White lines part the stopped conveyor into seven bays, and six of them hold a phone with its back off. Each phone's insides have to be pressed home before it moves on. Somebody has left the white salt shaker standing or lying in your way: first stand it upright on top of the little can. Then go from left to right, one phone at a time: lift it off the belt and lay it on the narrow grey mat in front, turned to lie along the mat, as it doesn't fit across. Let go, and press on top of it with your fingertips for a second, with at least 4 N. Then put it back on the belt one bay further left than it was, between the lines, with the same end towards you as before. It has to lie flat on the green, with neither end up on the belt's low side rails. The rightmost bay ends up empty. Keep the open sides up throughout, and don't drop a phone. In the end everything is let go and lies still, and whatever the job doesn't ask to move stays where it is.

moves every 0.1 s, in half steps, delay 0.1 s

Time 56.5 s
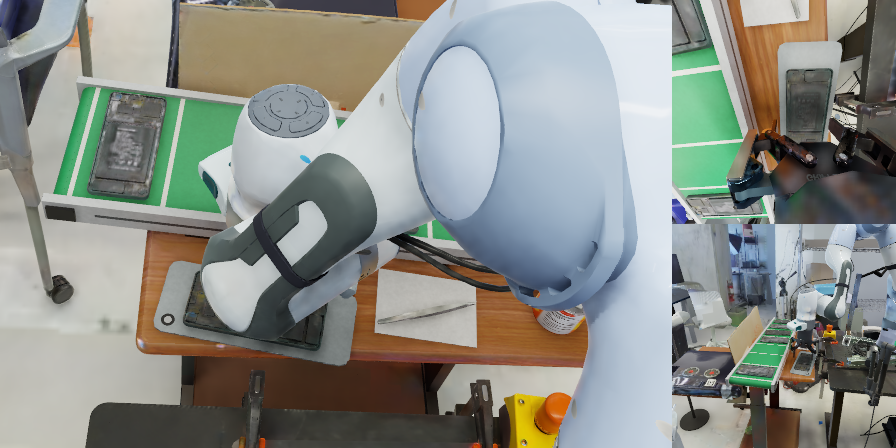C555 R503720369499600502487502401088e539564308

R509494483
R506492487
R503492492
R501492496
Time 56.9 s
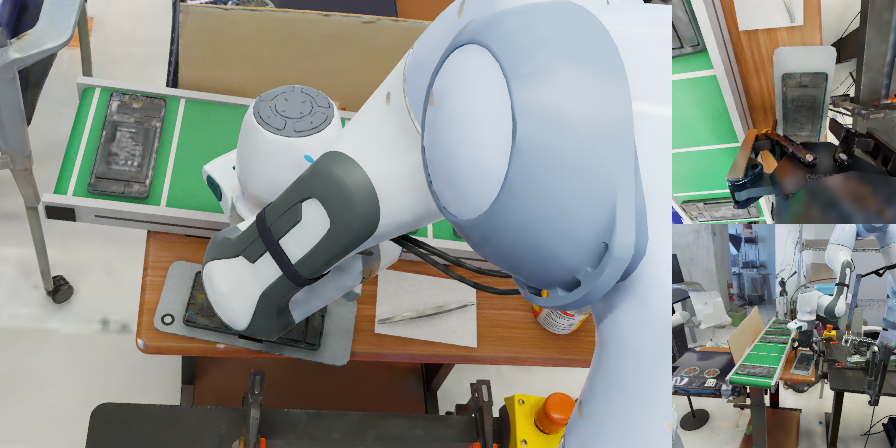C555 R504720367499600500487500401088e540564308

R500494498
hold
hold
hold
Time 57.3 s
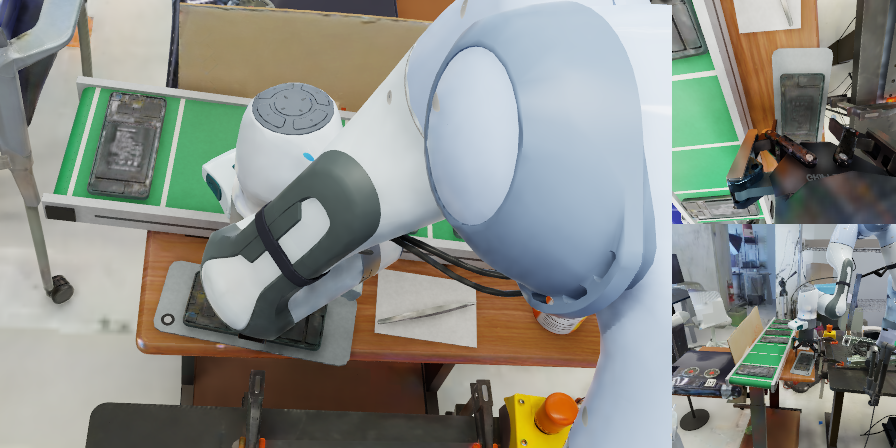C555 R504719367500600500487500401088e540563307

hold
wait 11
R500502502500500500460
R500506502500500500460
R500506502500500500460
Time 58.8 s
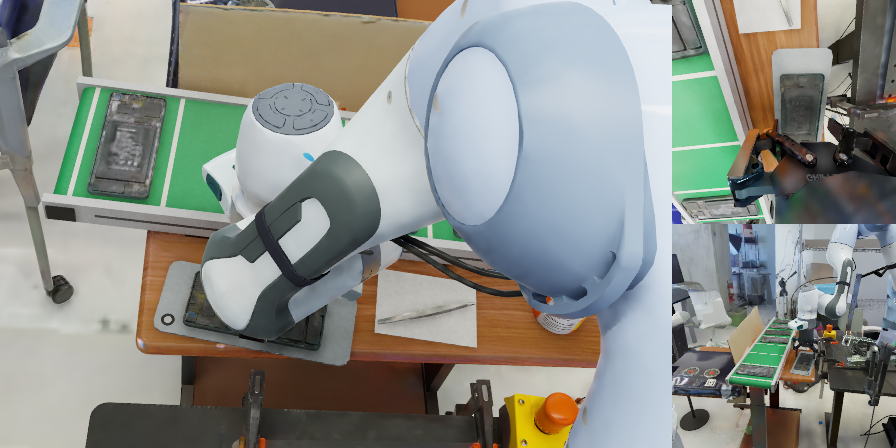C555 R504719366500600500487500401080e540563307

R500506502500500500460
R498506502500500500460
R498506500500500500460
R498506502500500500460
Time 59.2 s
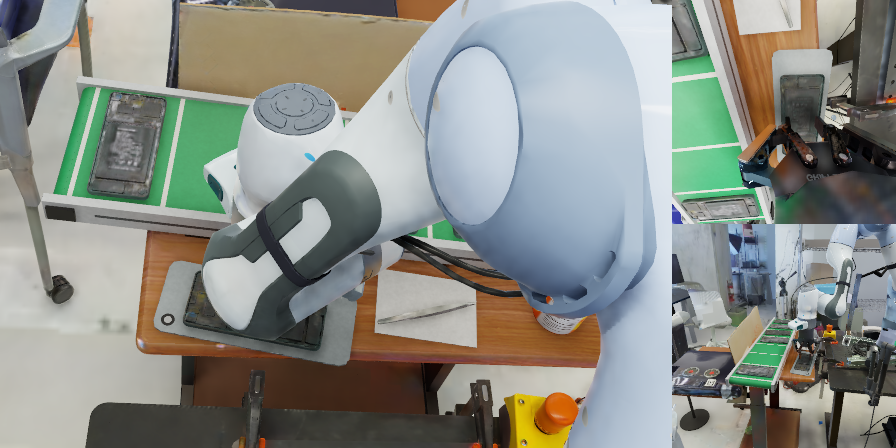C555 R504719366500600500487500401043e540563307

R498504502500500500462
R497502504500500500472
R495500505502500500481
R497500506502500500491
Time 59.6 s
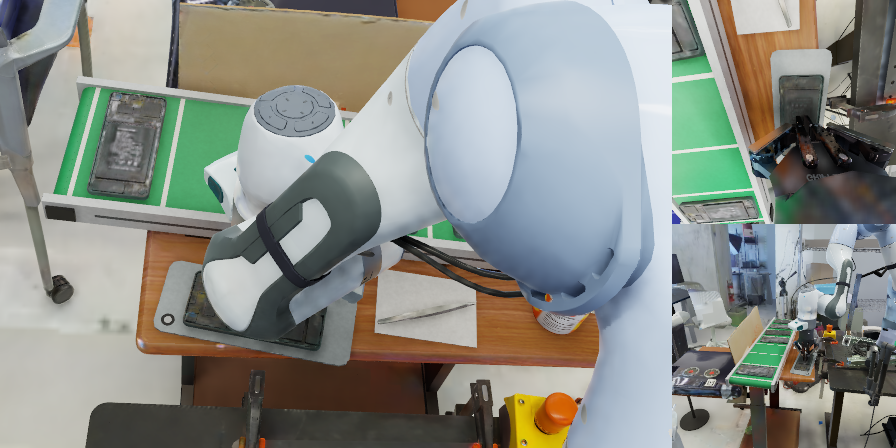C555 R504720366500600499487499401005e540563307

R497500504
hold
hold
hold
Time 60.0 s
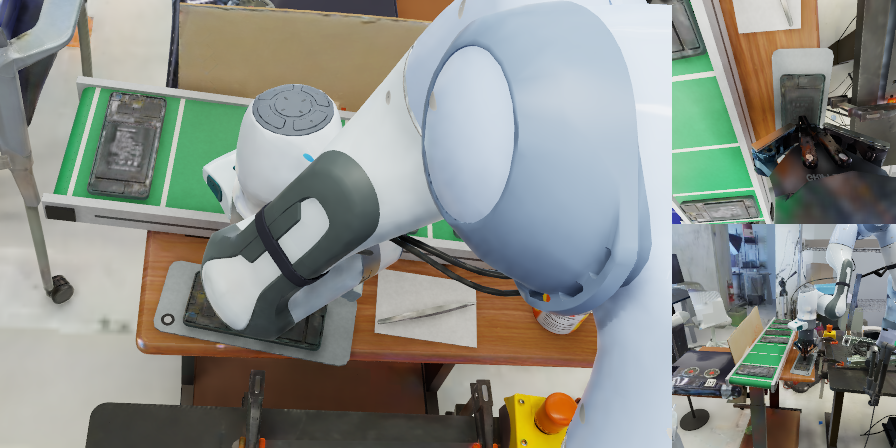C555 R504719367500600499487499401000e540563307

hold
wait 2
R502520488
R505524485
R505524481
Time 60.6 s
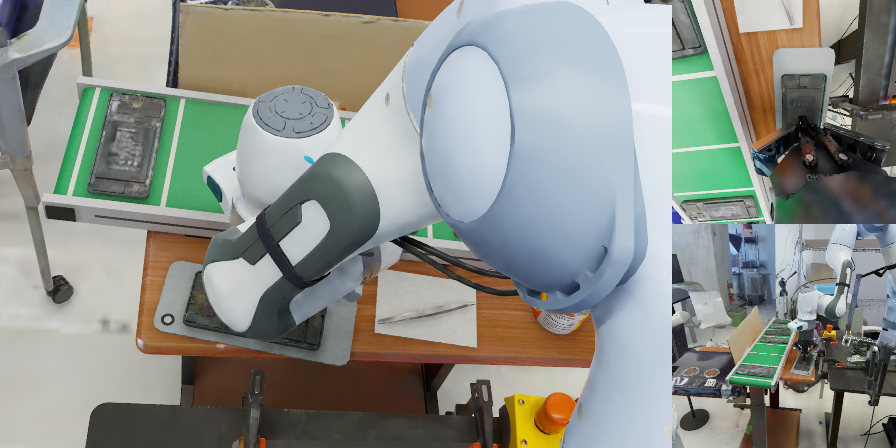C555 R504720367500600500487500401000e540564308

R503516480
R505516479
R506516477
R506516477
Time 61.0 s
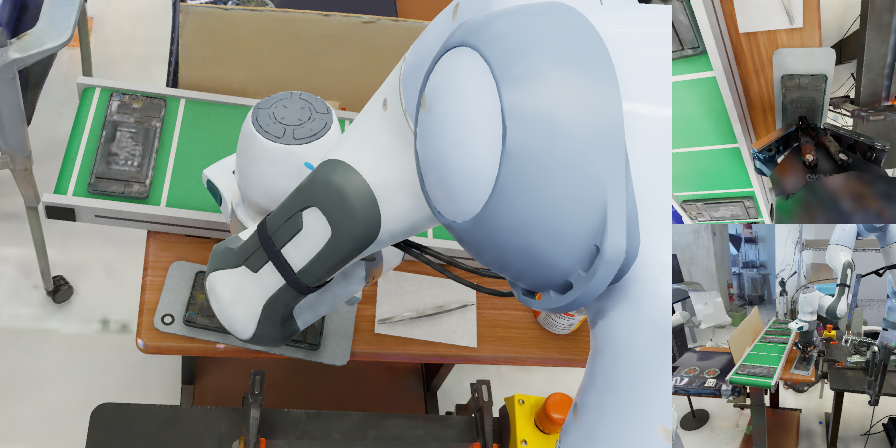C555 R504720367500600501487501401000e539564308

R506518477
R506518477
R506518475
R506518477
R506518477
R506518475
R506518475
R506518475
R506518475
R506518475
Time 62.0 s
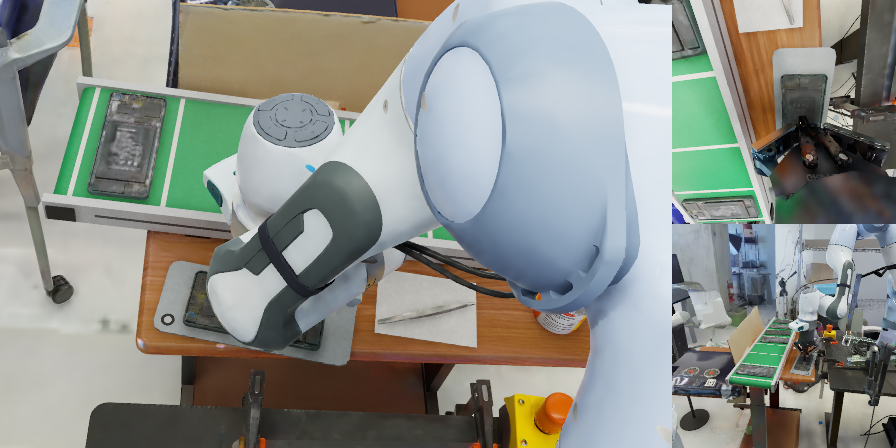C555 R504720367500600502487502401000e539564308

R506518475
R500500500500500500500
hold
R500498500
R500496498
R500494498
R500494498
R500494498
R500494498
R500494498
R500494498
R500494498
R500494498
R500494498
R500494498
R500484498500500500540
R500474498500500500540
R500478498498500500540
R499482496496502499540
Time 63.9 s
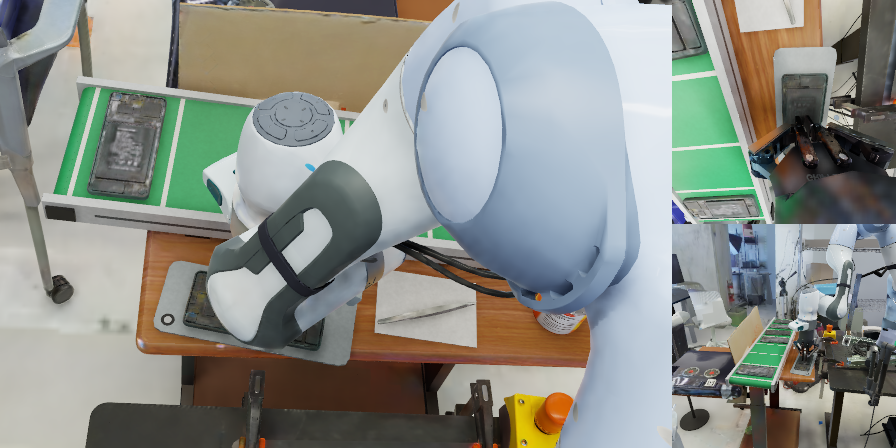C555 R504720367499600502487502401016e539564308

R501488494494502499540
R503492492494504499540
R505498493494502499540
R505502495494502499540
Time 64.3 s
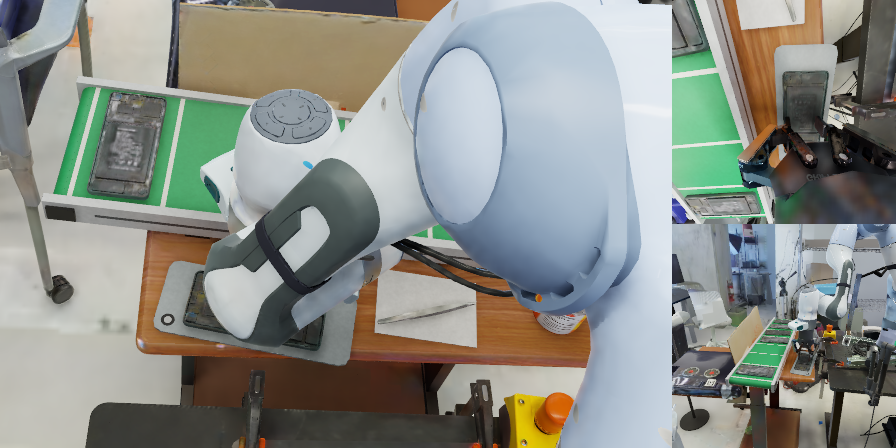C555 R503720368499600503487502401052e539564308

R505508495494502499532
R505514495494502499523
R505516495494502499514
R505518497494502497505
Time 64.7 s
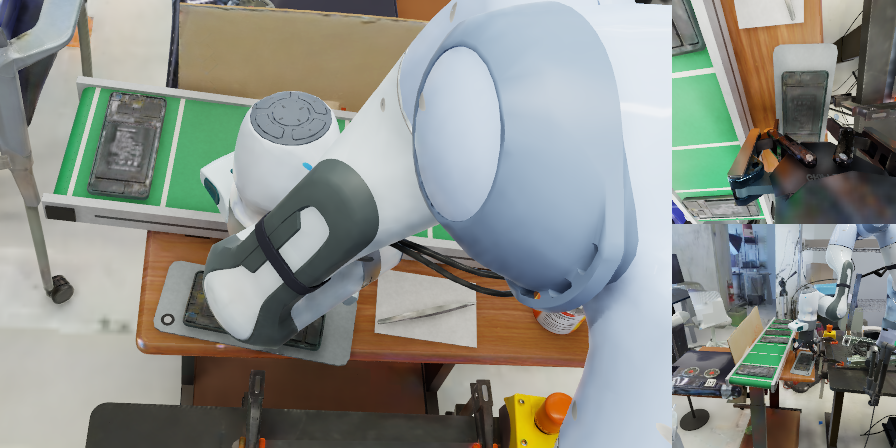C555 R503721367499600502487502401086e539564308

R505514497
R505512497
R502508498
R502504498
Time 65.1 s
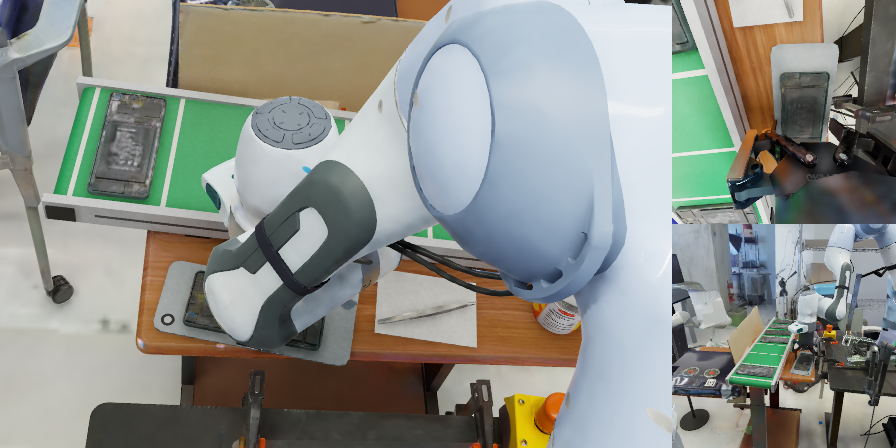C555 R504723367499600500486500401088e539566310

hold
hold
hold
hold
hold
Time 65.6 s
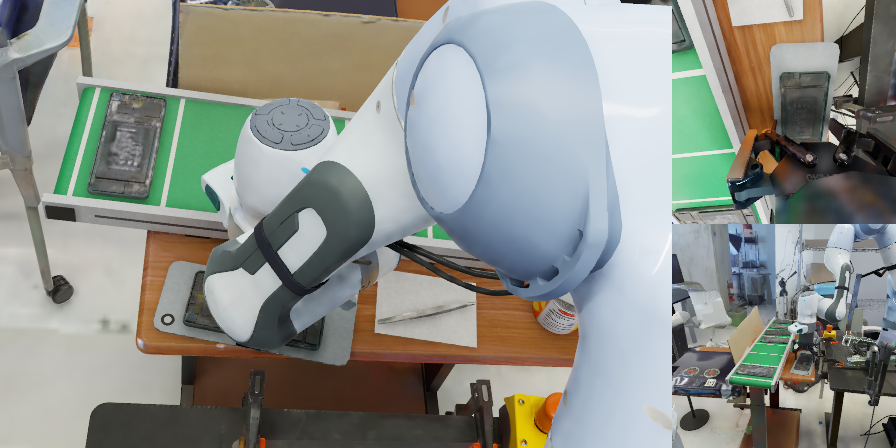C555 R503723367499600500486500401088e539566310

R502502498498498500500
hold
hold
hold
hold
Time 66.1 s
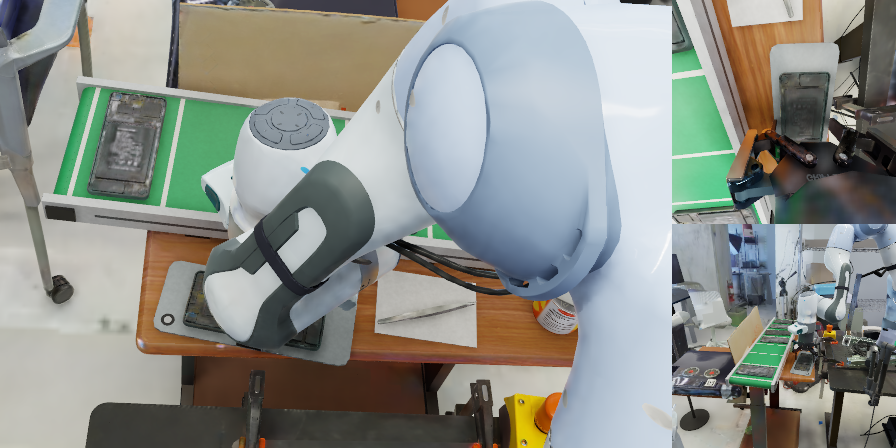C555 R504724367500600500486500401088e539566310

hold
hold
R500500500500498500474
R500500500500498500474
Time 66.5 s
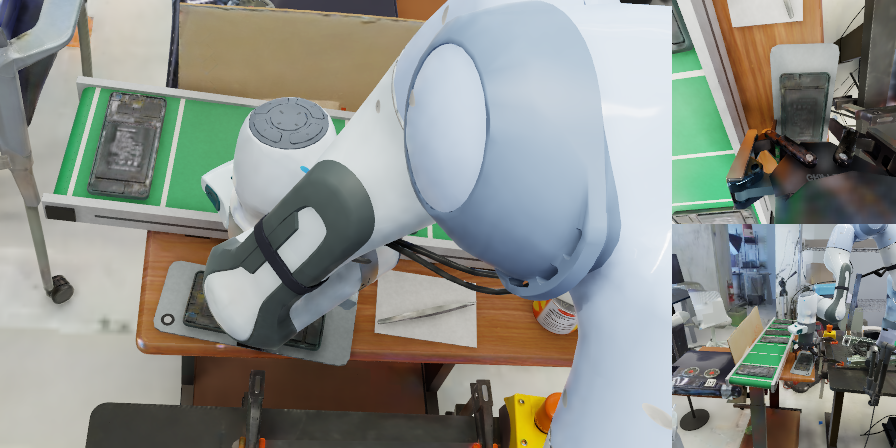C555 R504724367500600500486500401087e539566310

R500500500500498500477
R500500500500500500487
R500500500500500500488
R500500500500500500488
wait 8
R500482500
R500466500
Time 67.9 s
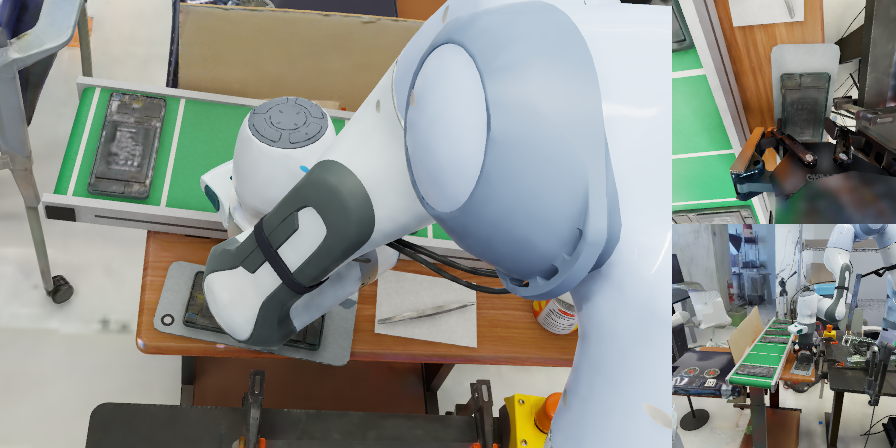C555 R504724367500600499487499401075e539566310

R500424502500502500490
R501384506502506500490
R496378526502522498490
R494388539503538496490
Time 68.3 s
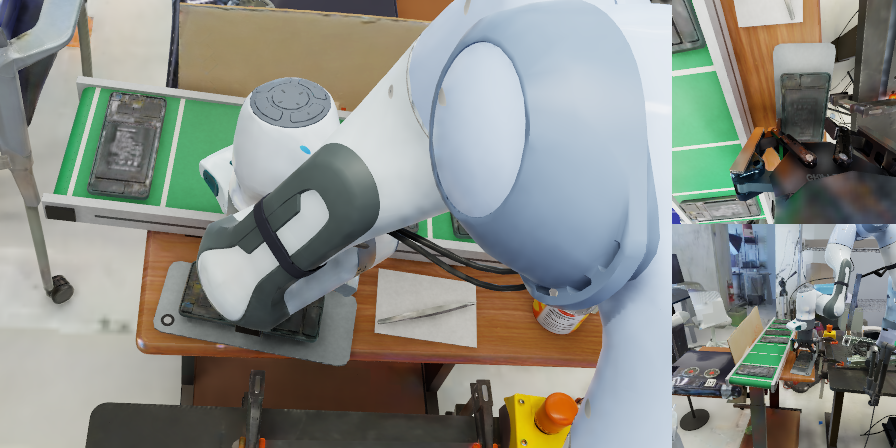C555 R502717368499600498486498401075e541563307

R485424558503560496490
R473456577502578498490
R463480589500588500490
R458494599500592500490
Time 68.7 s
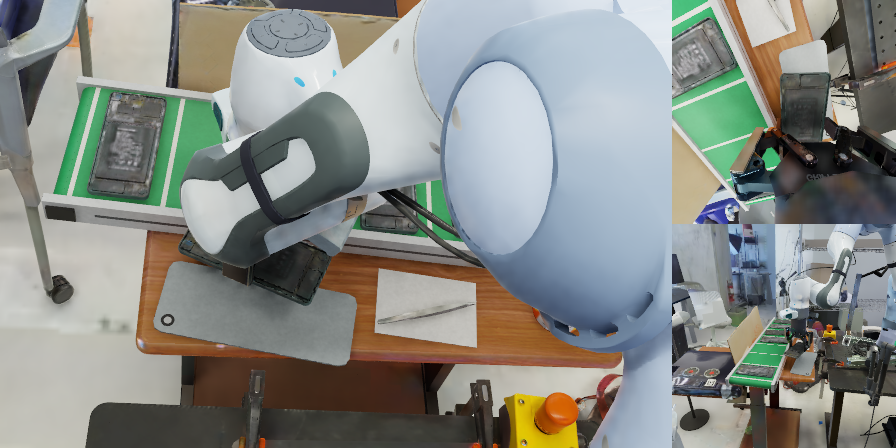C555 R501705379500600501454501411075e539560304

R453504606498594502490
R452508610498596502490
R451508614498596502490
R451506616498596500490
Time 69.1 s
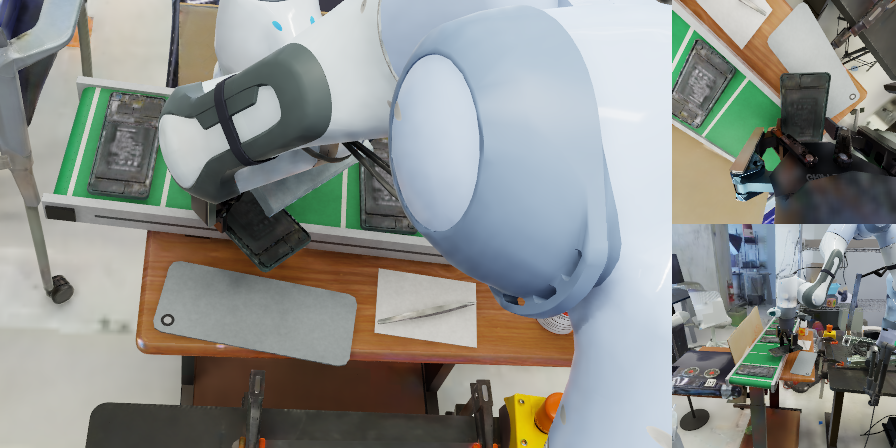C555 R496705392500600500423500436075e536565309

R449504617498596500490
R449502617500596500490
R451504604500584500490
R457506588500572500490
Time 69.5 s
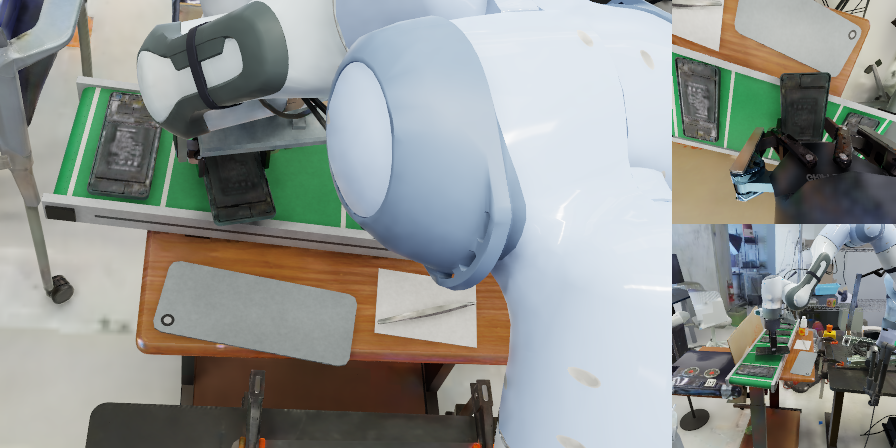C555 R491705407500600500403500477075e530574316

R466522561500548500490
R476536539500530500490
R480540521500518500490
R484536512500512500490
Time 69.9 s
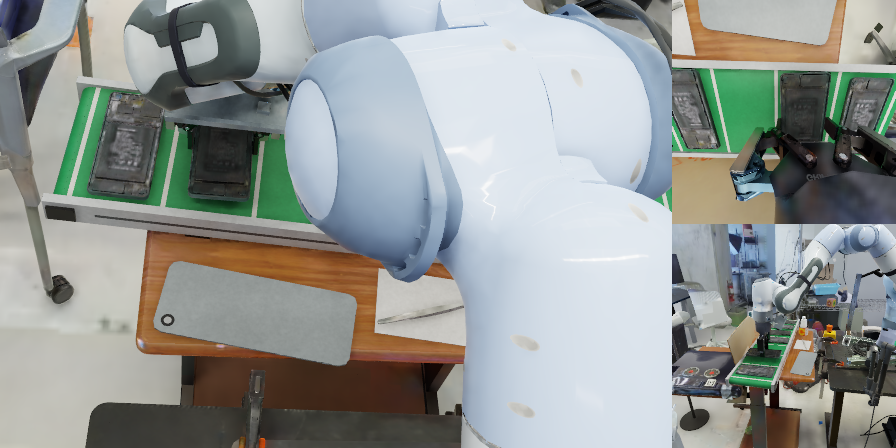C555 R488709415500600500400500500075e526581321

R484524512500508500490
R484514512502506500490
R484508510504506501490
R485504508504506501490
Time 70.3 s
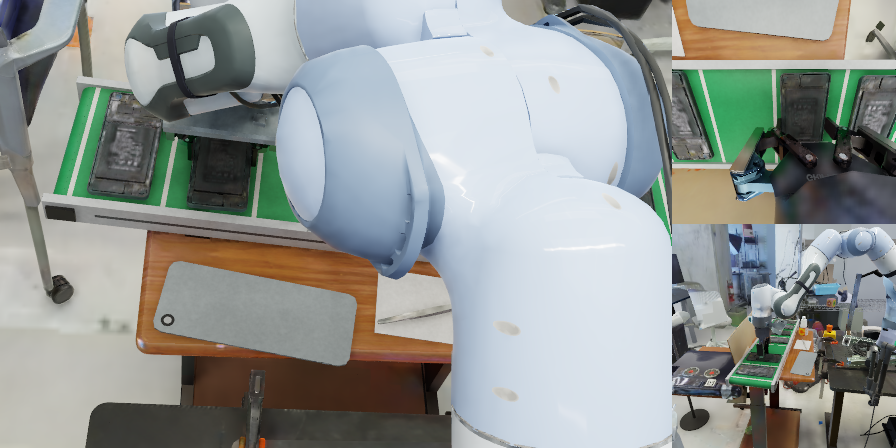C555 R488714415500600498400500501075e526585323

R485502506504506501490
R485502506504506501490
R485502506504506501490
R485502506504506501490
R485502506504506501490
R487502506
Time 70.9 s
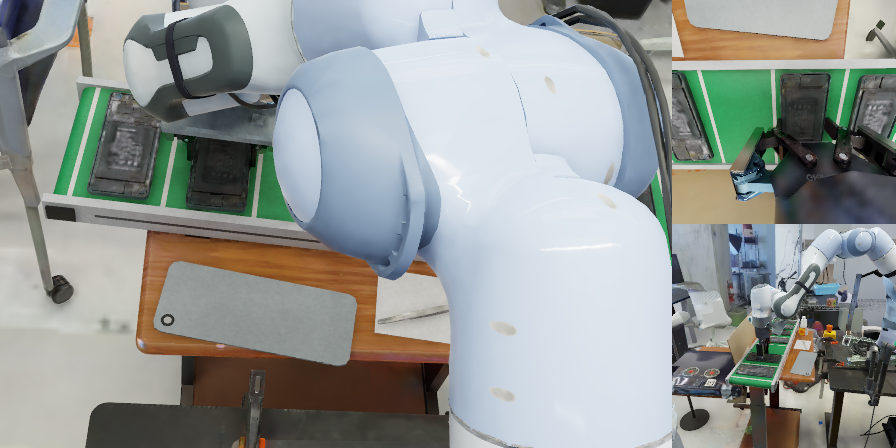C555 R488714415501600499400501502075e525585323

R489502506
R493502505
R497502504
hold
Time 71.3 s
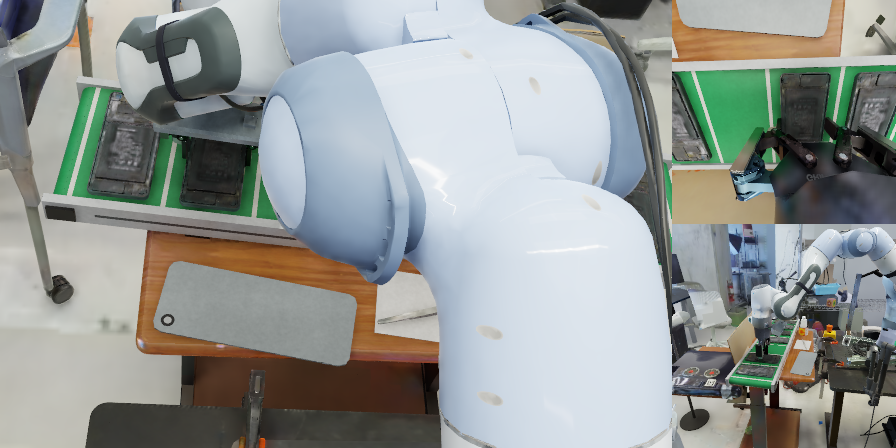C555 R487714416500600500400500504075e524585323

hold
hold
R502500502500500500514
R502500502500500500513
R502500502500500500513
